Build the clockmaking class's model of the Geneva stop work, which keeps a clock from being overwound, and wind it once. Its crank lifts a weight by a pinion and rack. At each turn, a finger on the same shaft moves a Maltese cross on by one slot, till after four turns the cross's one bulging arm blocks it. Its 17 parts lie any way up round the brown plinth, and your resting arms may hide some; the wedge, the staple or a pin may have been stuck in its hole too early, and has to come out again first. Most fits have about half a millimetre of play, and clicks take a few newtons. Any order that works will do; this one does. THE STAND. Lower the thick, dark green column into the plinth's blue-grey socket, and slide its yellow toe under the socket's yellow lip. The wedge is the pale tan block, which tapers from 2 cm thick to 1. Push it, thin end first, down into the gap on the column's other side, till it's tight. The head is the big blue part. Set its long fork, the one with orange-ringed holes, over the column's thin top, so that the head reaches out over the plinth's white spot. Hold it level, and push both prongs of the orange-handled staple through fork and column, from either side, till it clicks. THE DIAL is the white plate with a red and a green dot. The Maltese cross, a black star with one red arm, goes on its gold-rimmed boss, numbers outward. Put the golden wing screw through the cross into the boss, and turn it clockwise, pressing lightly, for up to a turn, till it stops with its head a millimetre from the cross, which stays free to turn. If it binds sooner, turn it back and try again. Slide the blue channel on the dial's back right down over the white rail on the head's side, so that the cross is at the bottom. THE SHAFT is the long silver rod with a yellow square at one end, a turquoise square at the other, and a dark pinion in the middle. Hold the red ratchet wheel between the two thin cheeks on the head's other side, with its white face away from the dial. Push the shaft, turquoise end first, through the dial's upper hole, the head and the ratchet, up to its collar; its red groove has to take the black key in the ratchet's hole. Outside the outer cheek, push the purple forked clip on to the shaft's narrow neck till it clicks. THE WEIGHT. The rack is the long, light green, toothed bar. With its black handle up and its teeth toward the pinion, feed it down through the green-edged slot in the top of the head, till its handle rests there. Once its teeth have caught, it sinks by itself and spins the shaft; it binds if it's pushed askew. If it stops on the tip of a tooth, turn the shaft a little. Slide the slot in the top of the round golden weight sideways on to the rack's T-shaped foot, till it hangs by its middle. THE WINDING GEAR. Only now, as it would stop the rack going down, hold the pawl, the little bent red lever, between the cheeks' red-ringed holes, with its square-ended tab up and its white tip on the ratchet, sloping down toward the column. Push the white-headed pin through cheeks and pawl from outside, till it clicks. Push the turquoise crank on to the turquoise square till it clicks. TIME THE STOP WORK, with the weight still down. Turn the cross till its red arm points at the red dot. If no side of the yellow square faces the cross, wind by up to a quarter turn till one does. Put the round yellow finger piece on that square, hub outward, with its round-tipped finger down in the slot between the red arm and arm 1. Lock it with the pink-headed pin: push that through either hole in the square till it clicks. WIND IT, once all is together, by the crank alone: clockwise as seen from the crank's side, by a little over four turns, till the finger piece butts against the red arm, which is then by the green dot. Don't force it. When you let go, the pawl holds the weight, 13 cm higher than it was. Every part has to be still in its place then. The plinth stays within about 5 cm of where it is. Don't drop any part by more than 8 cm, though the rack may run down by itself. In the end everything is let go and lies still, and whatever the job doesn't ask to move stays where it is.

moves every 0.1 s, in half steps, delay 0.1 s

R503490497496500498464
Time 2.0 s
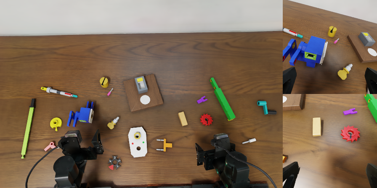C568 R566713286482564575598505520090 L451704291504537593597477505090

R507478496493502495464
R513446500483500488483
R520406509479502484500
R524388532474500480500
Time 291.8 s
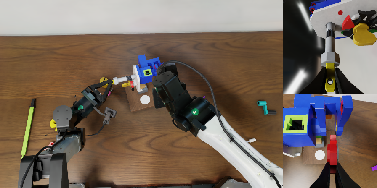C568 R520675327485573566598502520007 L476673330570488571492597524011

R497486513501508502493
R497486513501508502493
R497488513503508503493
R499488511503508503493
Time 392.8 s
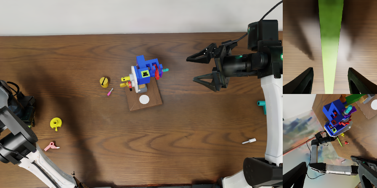C568 R538645327418553519539578450069 L380733302499597476600501503045

L499512493
L499510496
L499510496
L499510496
L499510496
L499510496
L500508497
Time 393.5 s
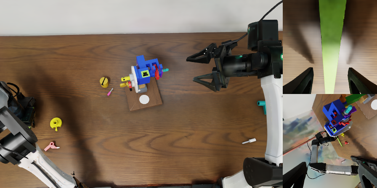C568 R538645327418553519539578450069 L380734301500597476600501503045

L502508499
L502508499
L502508499
L502508499
L502508499
L502504499
hold
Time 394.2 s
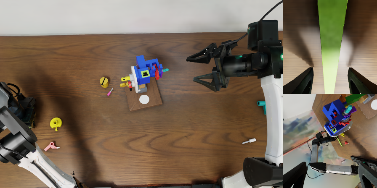C568 R538645327418553519539578450069 L380735301500597475600501503045

hold
hold
L500500500500500500460
L500500500500500500460
L500500500500500500479
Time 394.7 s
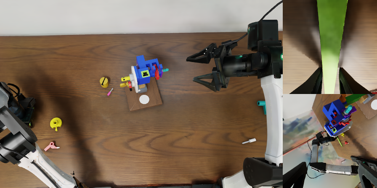C568 R538645327418553519539578450069 L380735301500597475600501503018

L500500500500500500485
L500500500500500500485
L500500500500500500485
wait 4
L500498500
hold
L500492500
L500488500
L498480501
L498472504
L498458504
L494446508
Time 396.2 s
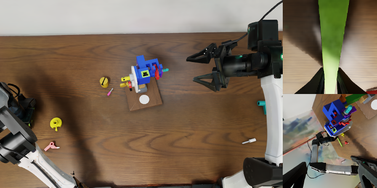C568 R538645327418553519539578450069 L381734300502596473600499503016

L490430510505500506490
L489416512506500508490
L498404520510502512490
L507392531512504518490
